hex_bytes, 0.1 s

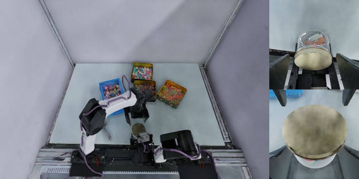R 23 927 296, -22 10 97, 98 1 21, 81. L 12 866 351, -3 100 -1, 97 3 23, 84. Camera 951, 0 83 56, 100 0 0

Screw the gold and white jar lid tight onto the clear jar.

8008008008008008002E47EF7E18078147F678F000
